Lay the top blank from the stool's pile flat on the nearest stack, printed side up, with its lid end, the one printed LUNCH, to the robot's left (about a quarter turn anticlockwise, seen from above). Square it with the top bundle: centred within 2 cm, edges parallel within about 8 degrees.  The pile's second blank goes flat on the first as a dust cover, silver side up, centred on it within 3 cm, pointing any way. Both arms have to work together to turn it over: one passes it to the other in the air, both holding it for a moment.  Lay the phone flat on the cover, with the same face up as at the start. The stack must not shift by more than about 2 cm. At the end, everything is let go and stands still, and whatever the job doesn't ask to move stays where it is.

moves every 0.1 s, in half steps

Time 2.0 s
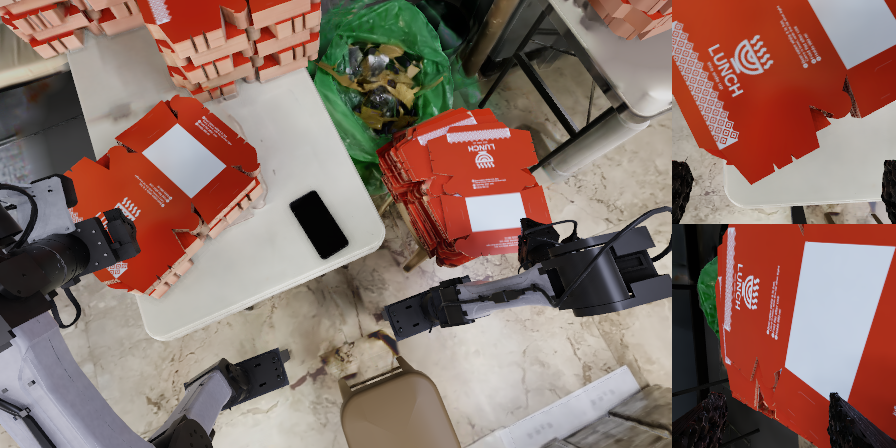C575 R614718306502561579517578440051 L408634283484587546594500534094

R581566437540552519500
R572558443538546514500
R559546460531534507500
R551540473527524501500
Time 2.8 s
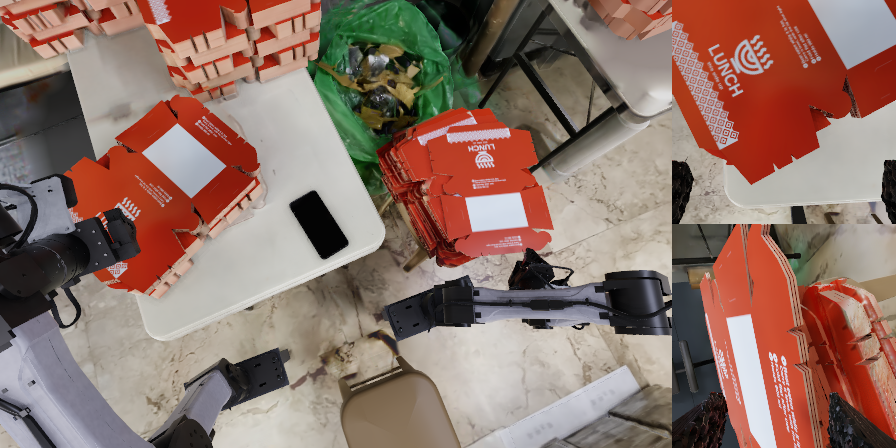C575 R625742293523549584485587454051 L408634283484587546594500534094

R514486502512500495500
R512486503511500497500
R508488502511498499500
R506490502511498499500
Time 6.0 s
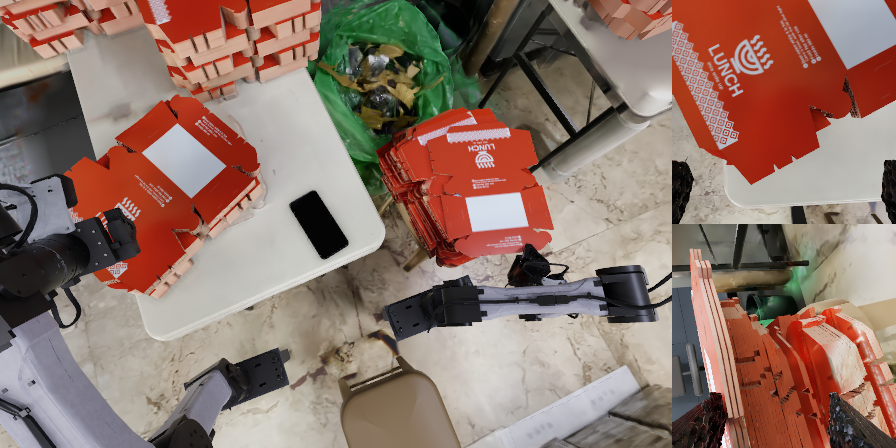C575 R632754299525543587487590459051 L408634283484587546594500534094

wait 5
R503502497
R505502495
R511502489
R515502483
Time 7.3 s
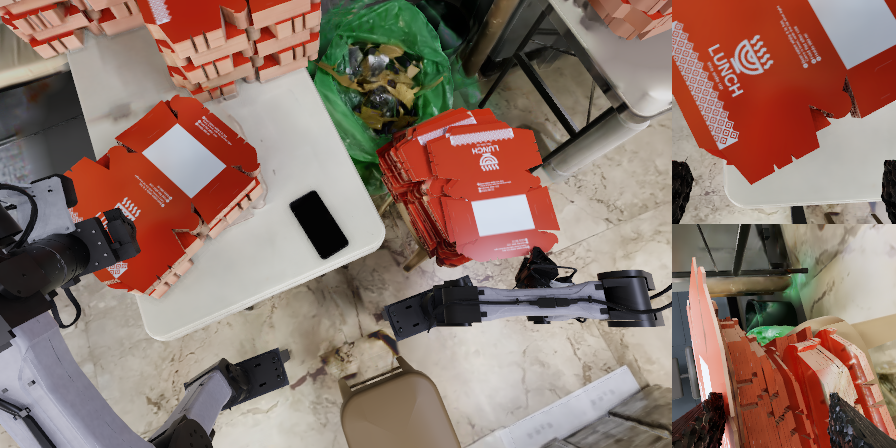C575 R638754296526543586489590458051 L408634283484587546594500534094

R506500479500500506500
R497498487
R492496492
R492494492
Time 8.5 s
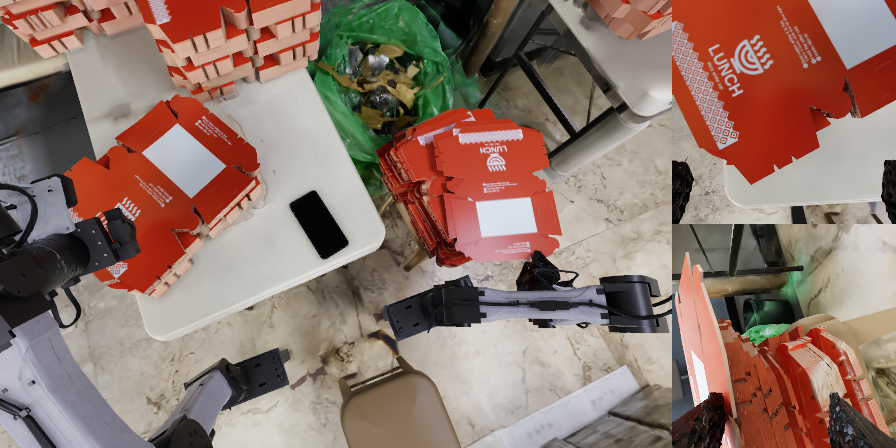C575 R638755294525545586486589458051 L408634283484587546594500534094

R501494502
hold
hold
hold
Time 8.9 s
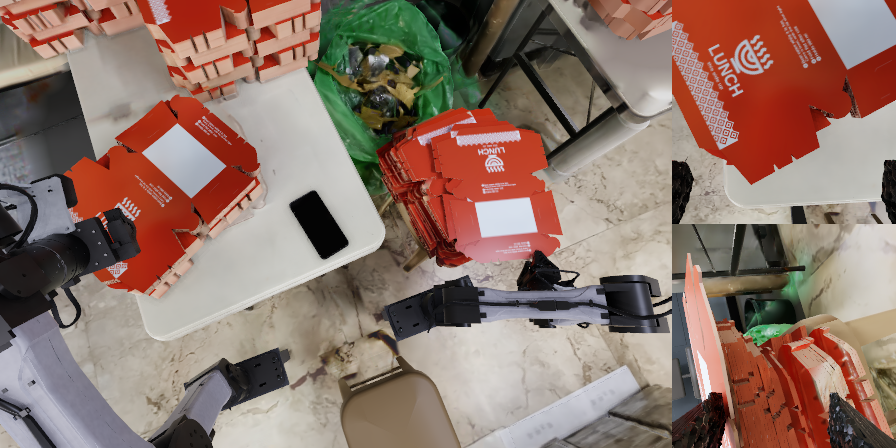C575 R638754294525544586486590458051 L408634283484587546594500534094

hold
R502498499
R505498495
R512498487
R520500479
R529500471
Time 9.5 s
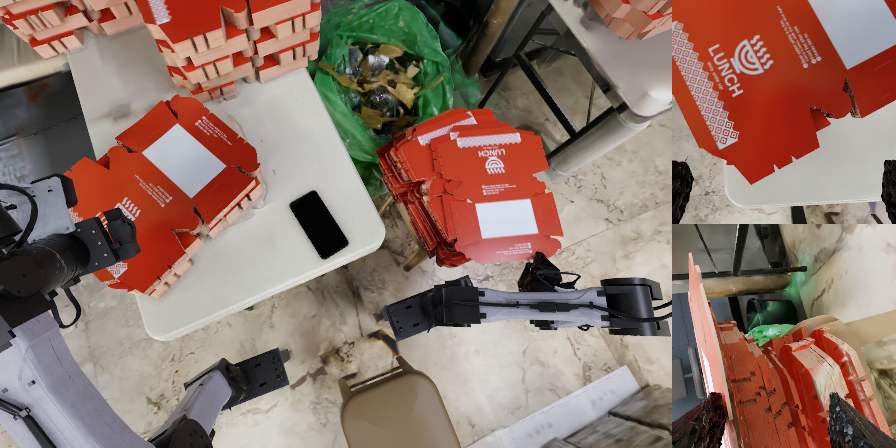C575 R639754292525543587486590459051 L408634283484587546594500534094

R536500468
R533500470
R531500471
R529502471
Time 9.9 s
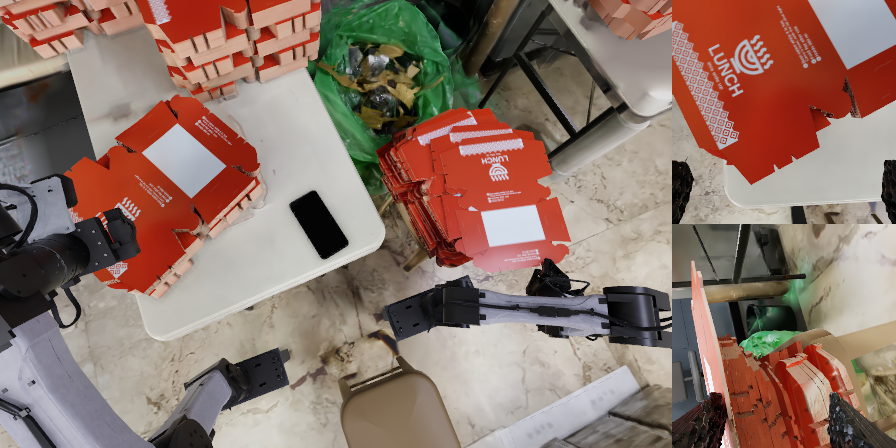C575 R644754288526543586487590459051 L408634283484587546594500534094

R529502471
R527502470
R524504471
R520504474
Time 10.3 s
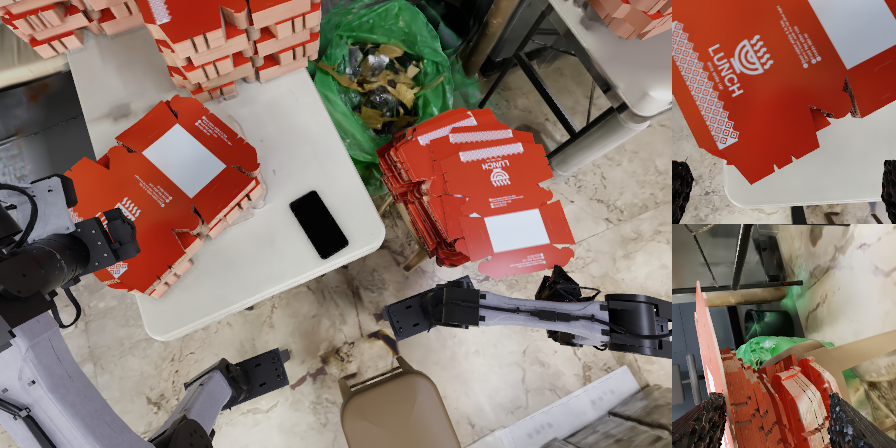C575 R650753283527544586488590458051 L408634283484587546594500534094

R514506479
R503508488
R495512496503496505500
R491496502503496505500
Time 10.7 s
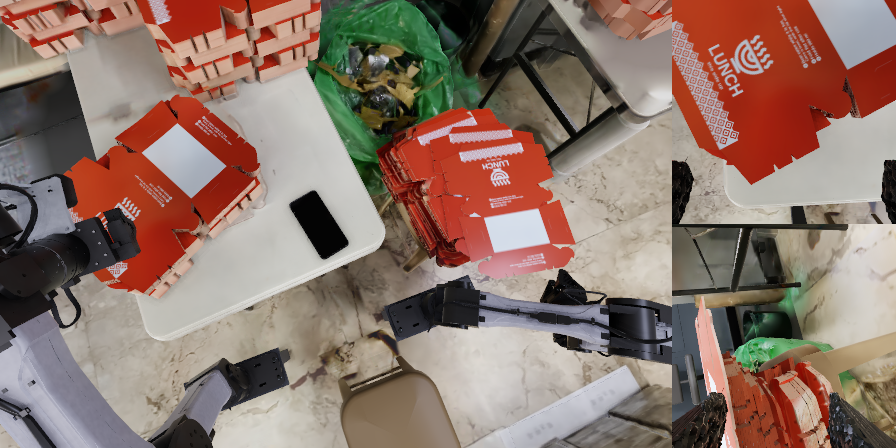C575 R651753280526544586488590457051 L408634283484587546594500534094

R493480502
R498466501
R501452502
R504458501
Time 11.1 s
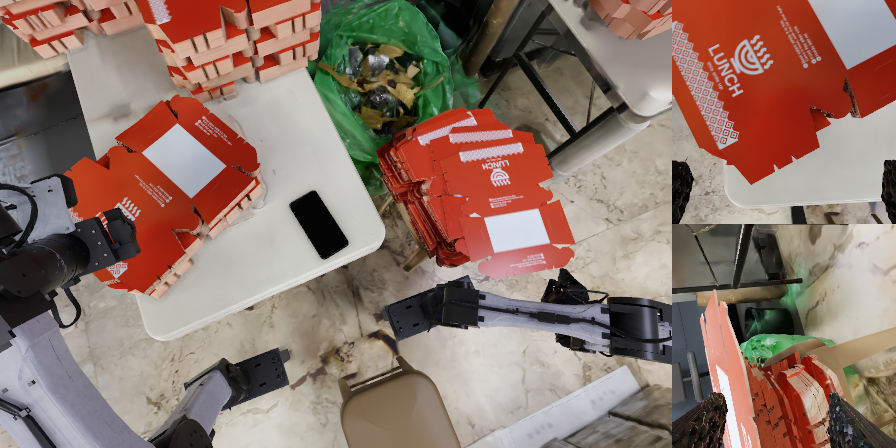C575 R651749280525544586487590457051 L408634283484587546594500534094

R501474502
R495490503
R491496504
R493496502
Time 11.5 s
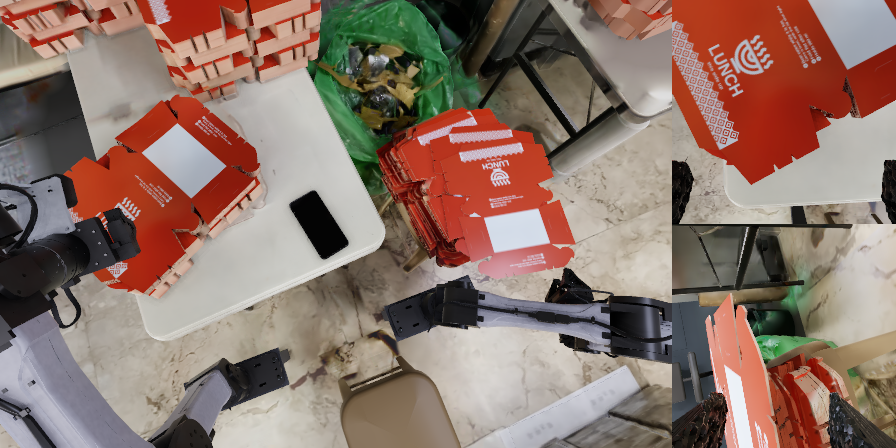C575 R651747280526544586488590457051 L408634283484587546594500534094

R493496502
R495496503
R499494502
R499494502
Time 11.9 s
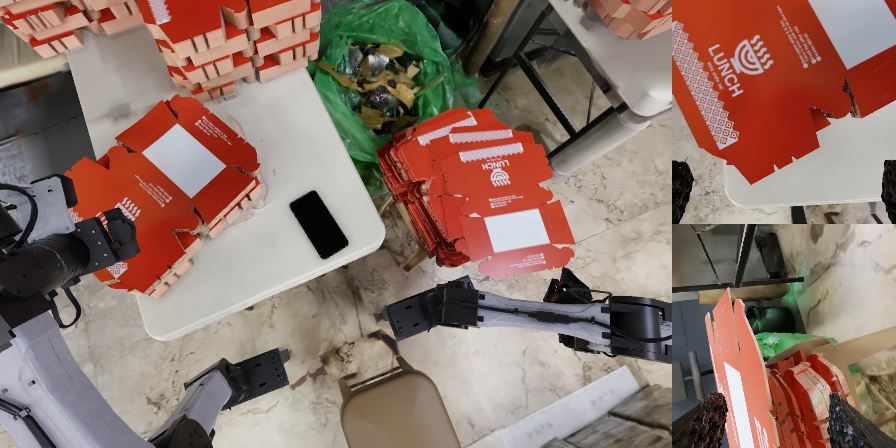C575 R651747280525545586487590457051 L408634283484587546594500534094

R502494501
R504496501
R504496501
R504496499
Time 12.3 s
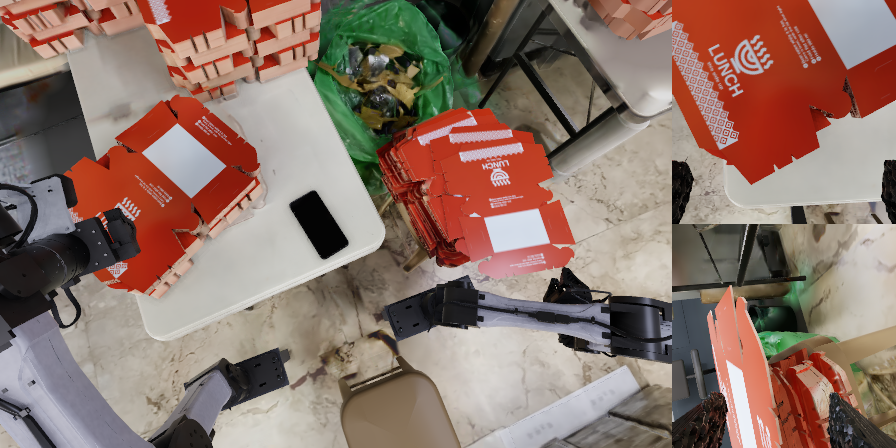C575 R650747281524544587487590458051 L408634283484587546594500534094

R504498499
R504498499
R504498499
R504498499
R504498499
R504498499
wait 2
R493498502502502499519
R482498503505502495519
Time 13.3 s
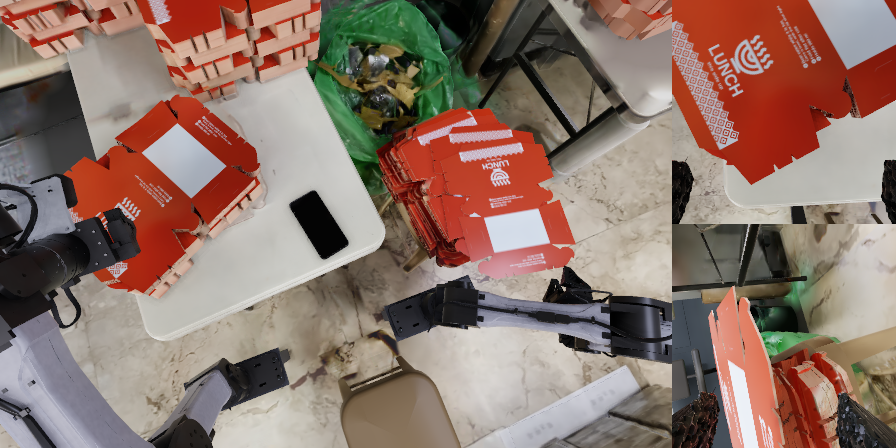C575 R650746281524543587487590459064 L408634283484587546594500534094

R458496509511504491511
R438496514518508488500
R433494517521508485500
R442490515520508479500
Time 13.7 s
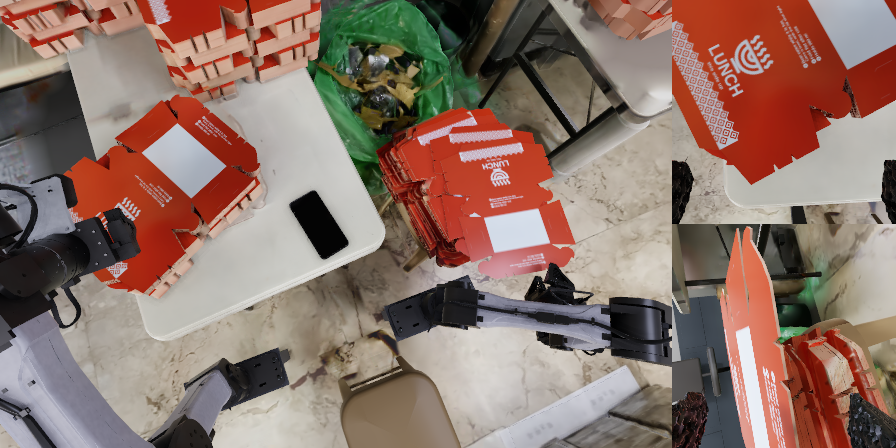C575 R639746283528536589488593466069 L408634283484587546594500534094

R455488513519508476500
R453494512518508478500
R451504513517506484500
R451508513516506488500
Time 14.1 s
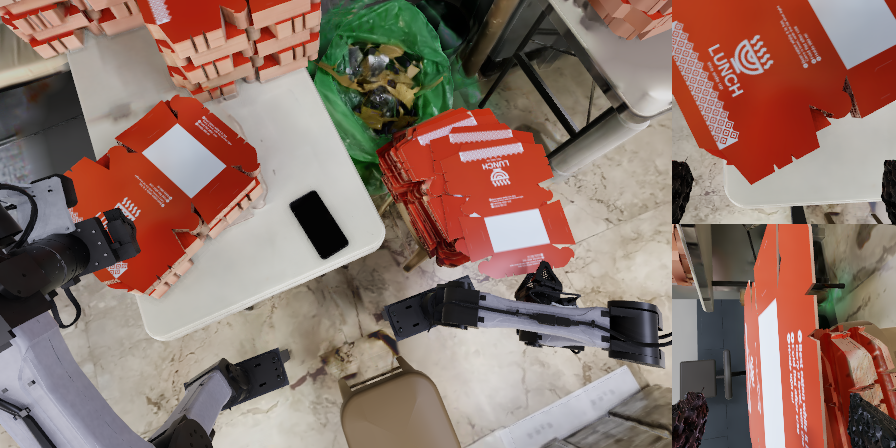C575 R633744285534525591496597475069 L408634283484587546594500534094

R460504510513504489500
R465502507511504489500
R469500506508504492500
R465504507507504496500
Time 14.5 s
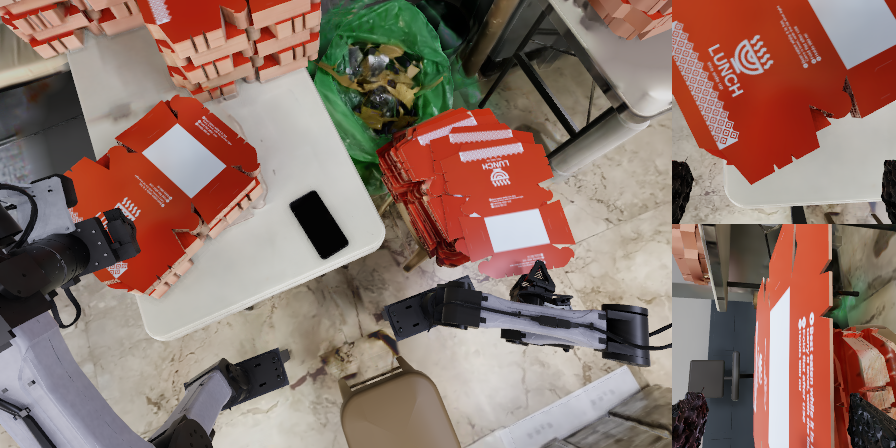C575 R631743286537518591502598480069 L408634283484587546594500534094

R469506506
R474508505
R478510504
R476514504
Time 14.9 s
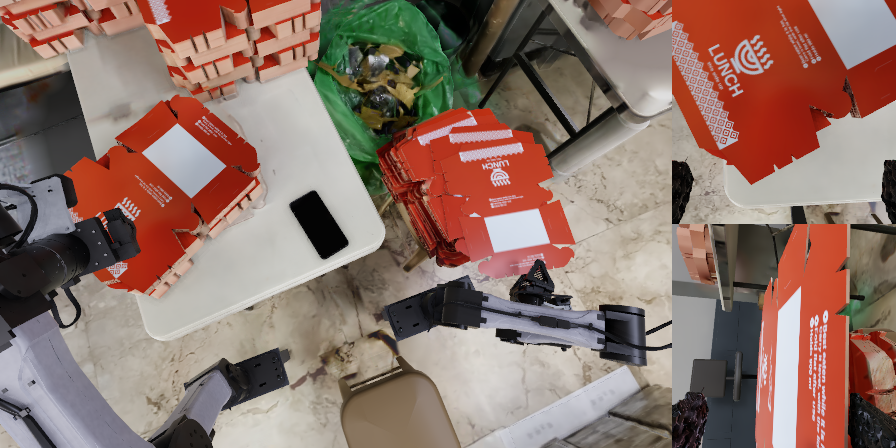C575 R630742286538516591505598481069 L408634283484587546594500534094

R474516505502502507500
R474518505502502507500
R476516504500502506500
R487508501
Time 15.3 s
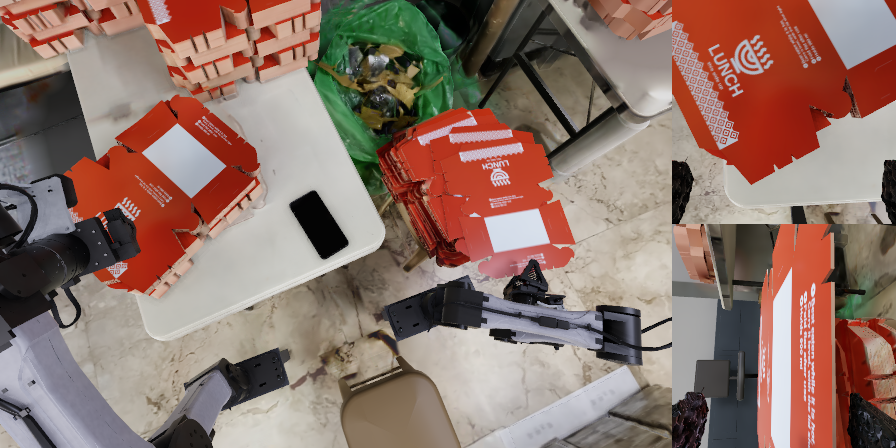C575 R627743287538516591502598482069 L408634283484587546594500534094

hold
hold
hold
hold
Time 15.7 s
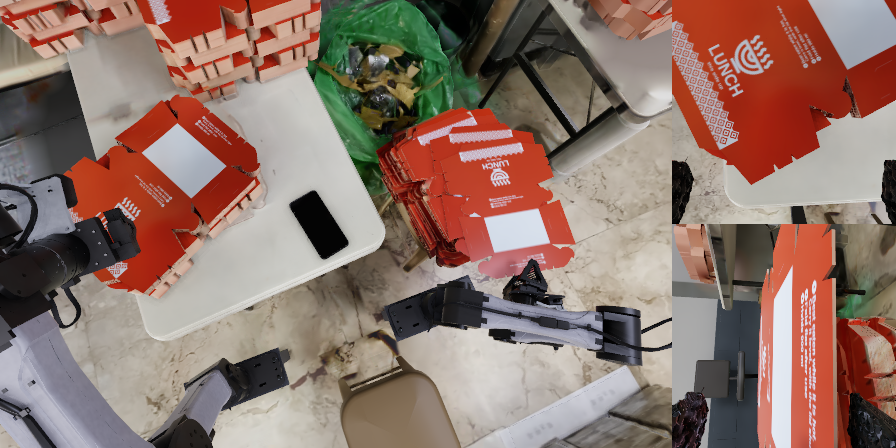C575 R627743286538516591502598482069 L408634283484587546594500534094

hold
R501478502498500499460
R501454504498502499460
R503430505498502499460
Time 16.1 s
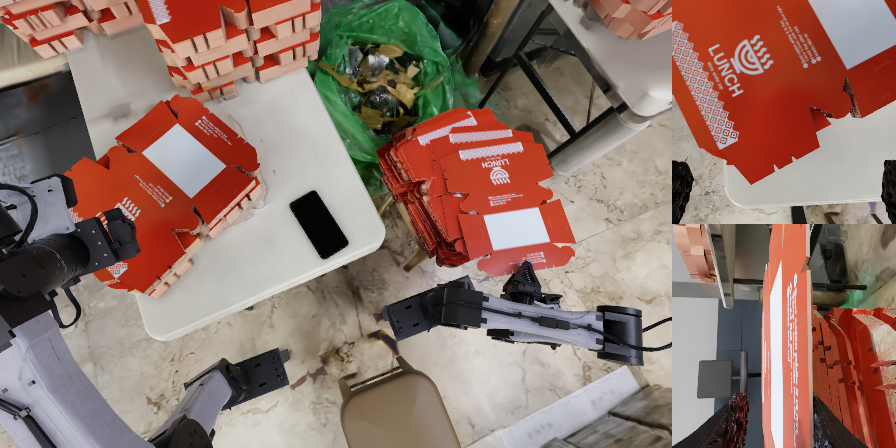C575 R625742287537516591500598483030 L408634283484587546594500534094

R517410505498502493469
R526422503498502493478
R522442504
R515470504
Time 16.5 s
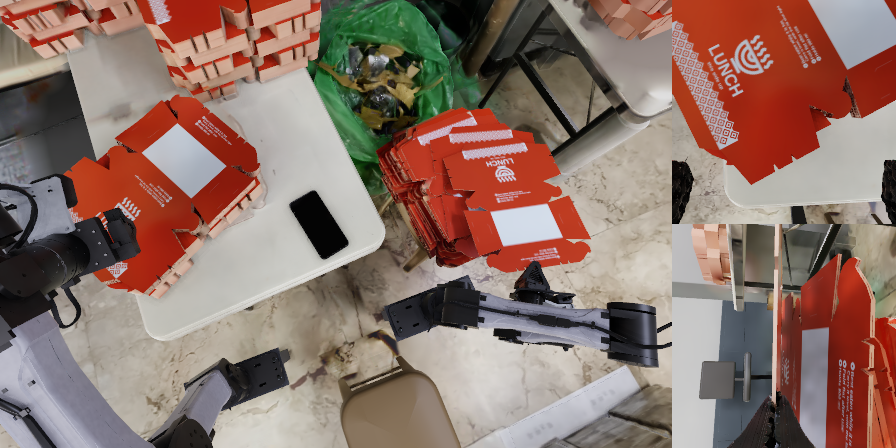C575 R626731287539515591502598482001 L408634283484587546594500534094

R511482505
R511468505
R513448506
R512404508
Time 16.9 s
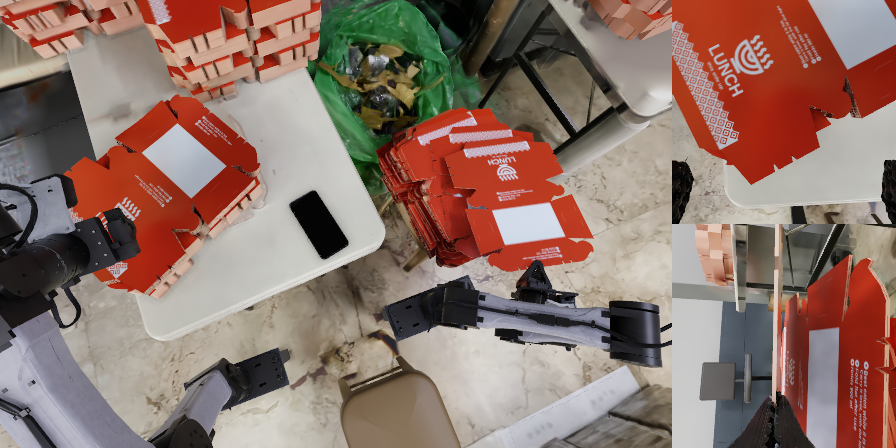C575 R626726287539515591503598482001 L408634283484587546594500534094

R510372509499498502499
R487358538505486512499
R463360567511476522499
R424386597513462535499
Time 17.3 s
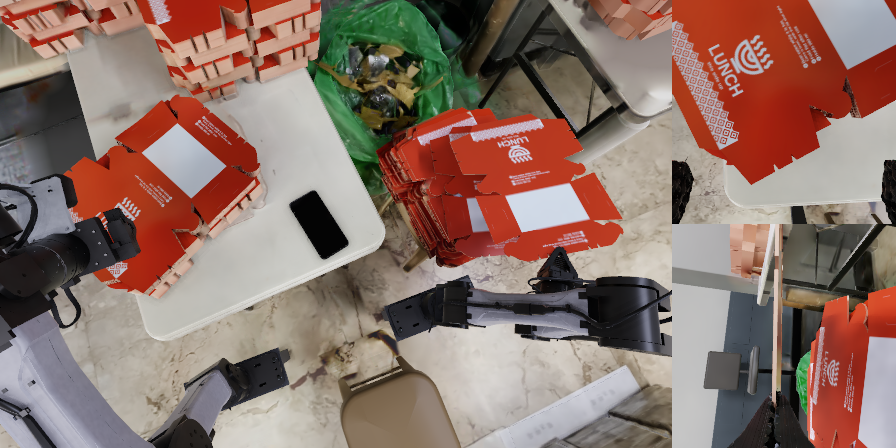C575 R624702293533514593509598482001 L408634283484587546594500534094

R398404609515454544499
R379418610513448545499
R367428609509444544499
R356436602505438541499
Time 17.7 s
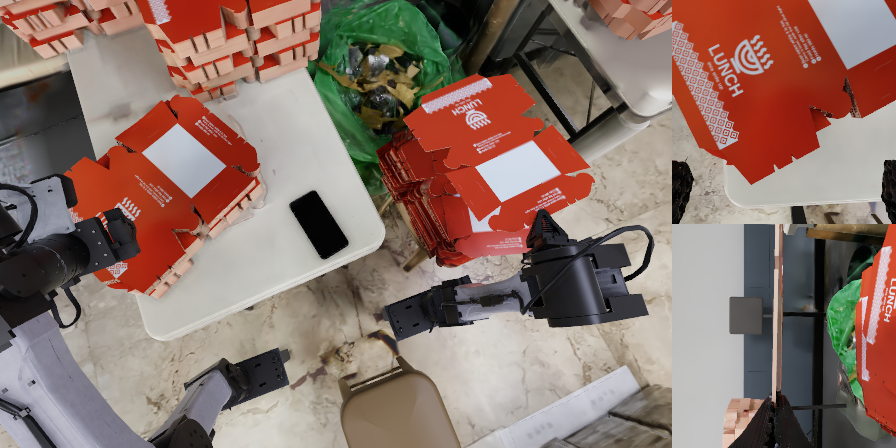C575 R610689308509512599503599488001 L408634283484587546594500534094

R349440596502436538499
R342446585499432533500
R338448578496430530500
R334446568494428523500
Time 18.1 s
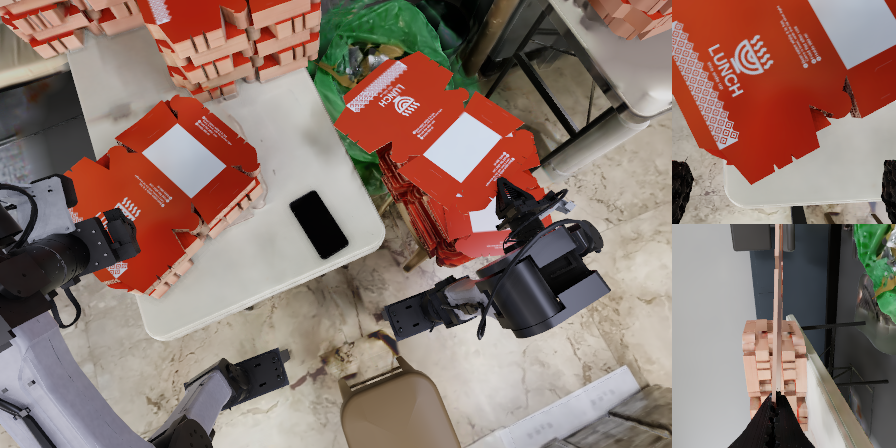C575 R581681325466511594496599487001 L408634283484587546594500534094

R337440563495426519500
R342430556497426512500
R341430550497426510500
R337426542498426508500
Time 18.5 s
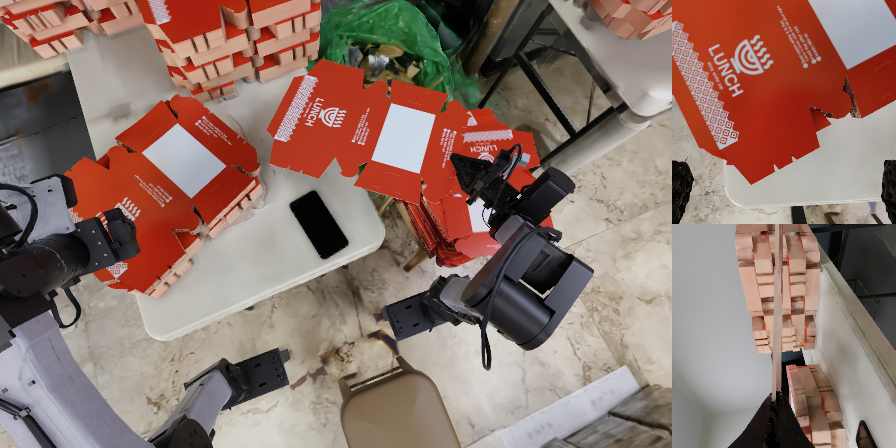C575 R555674335431510572499599485001 L408634283484587546594500534094

R334424537498428506500
R335426536499430504500
R337430534497432503500
R337438534498438501500
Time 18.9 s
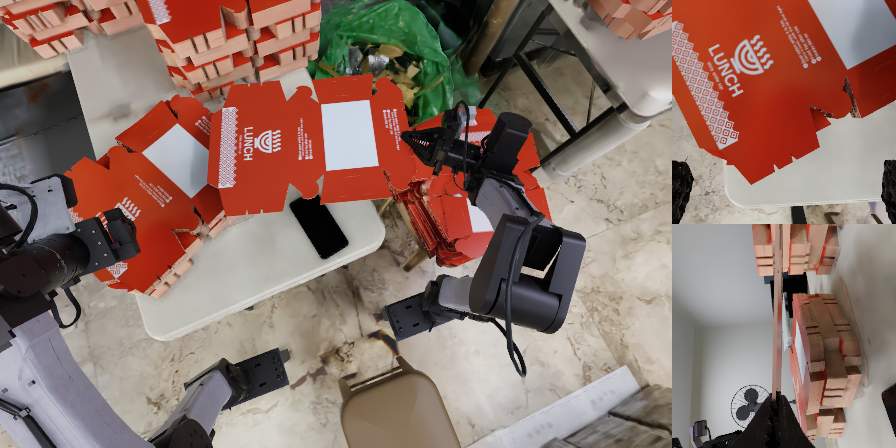C575 R527664342409509540505599489001 L408634283484587546594500534094

R336440530498440499500
R335444527501446498500
R334448531501450498500
R332456529503456497500
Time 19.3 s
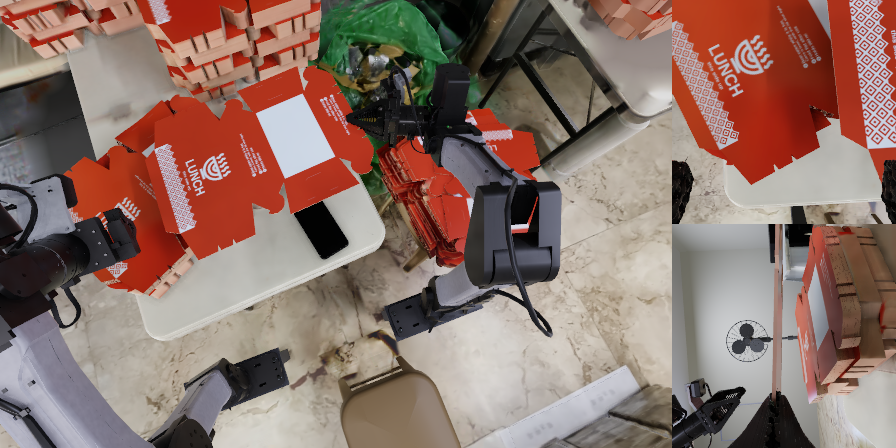C575 R499656346401509507509599493001 L408634283484587546594500534094

R332462531503462497500
R332466529505468495500
R330470530505472495500
R329478528505476497500
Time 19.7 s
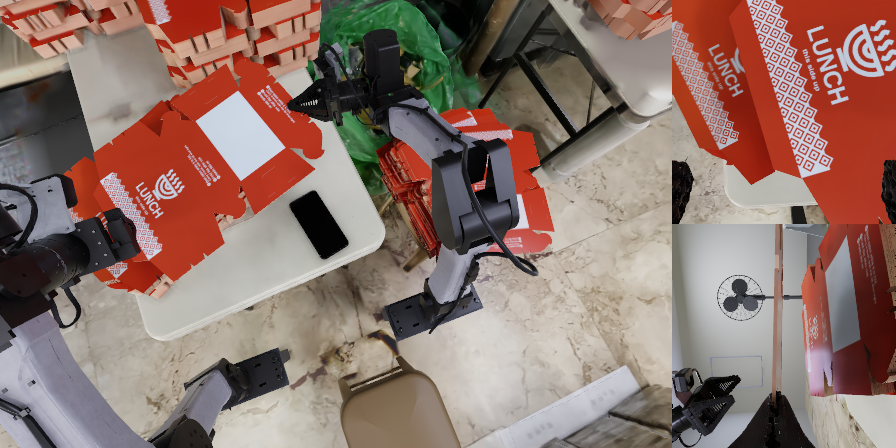C575 R471653351401510486509600502001 L408634283484587546594500534094

R325486527505478497500
R334494523503484497500
R340498523502488499500
R369508518501494498500
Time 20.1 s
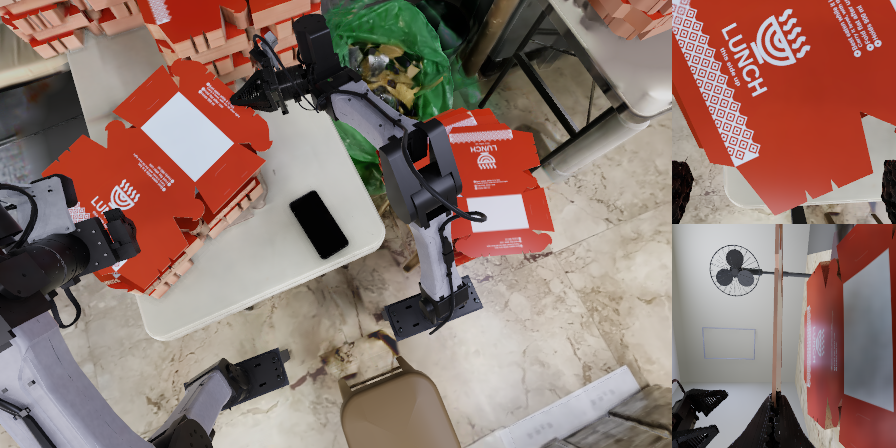C575 R447654354404510474508599508001 L408634283484587546594500534094

R389518517499498498500
R430534514
R458542511
R477540508
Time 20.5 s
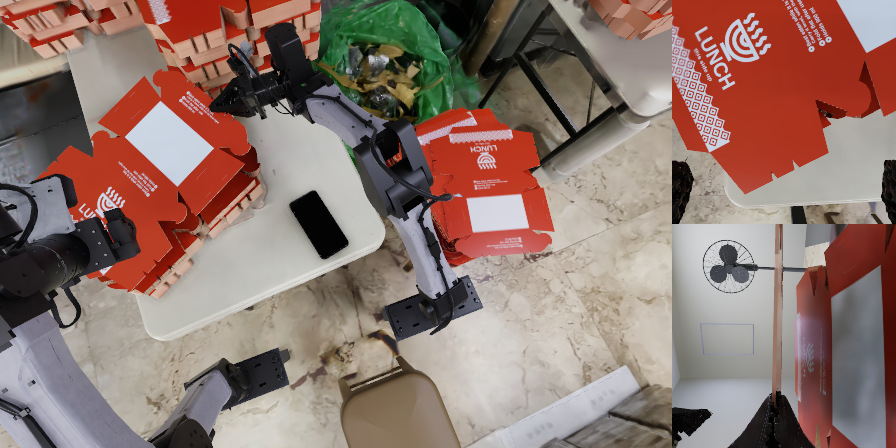C575 R435661355405511471509599507001 L408634283484587546594500534094

R481534507
R486534505
R487536503
R487528503
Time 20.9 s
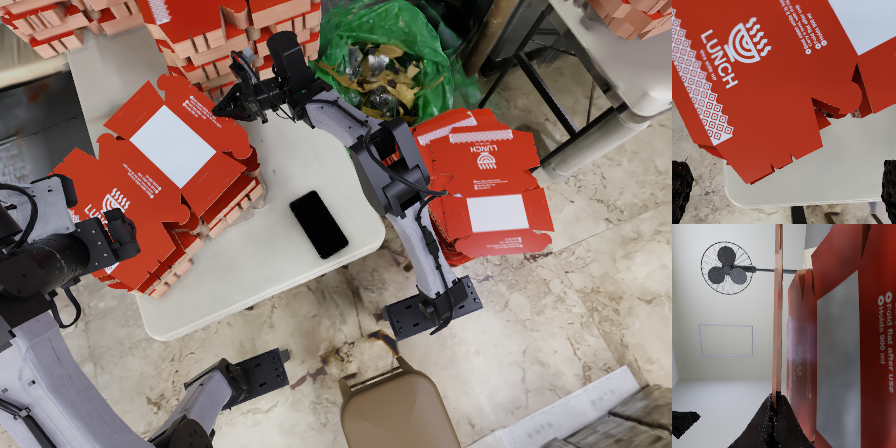C575 R434666355405511472509599507001 L408634283484587546594500534094

R487514503
R487506503
R487502501
R487504501
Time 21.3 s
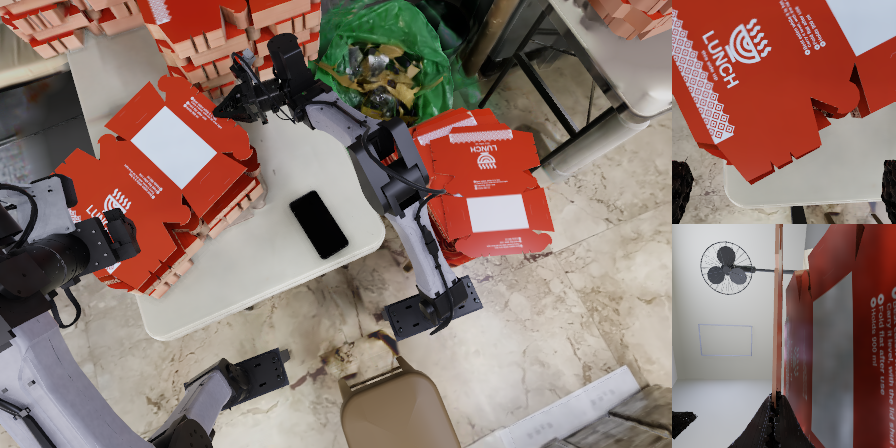C575 R434667356405510472509599508001 L408634283484587546594500534094

R487504501
R488504499
R490504497
R492504498
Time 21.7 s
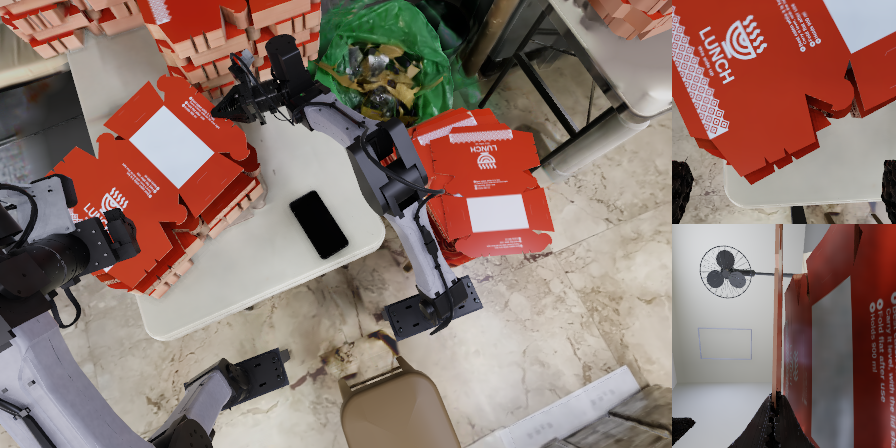C575 R433668356404511473509599507001 L408634283483587546594500534094

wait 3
R502496501
R502496501
R502494501
R502496501
R502496501
R502496501
R502496501
R502496501
R500496500
hold
R500496500
R500496500
R500496500
R504494495
R507492491
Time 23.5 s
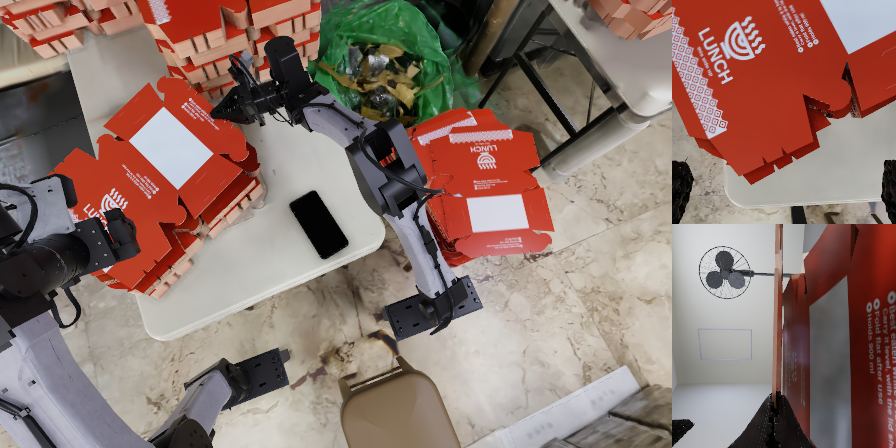C575 R433669356404511473510599507001 L408634283483587546594500534094

R508496486
R510496480
R509486484
R508476488
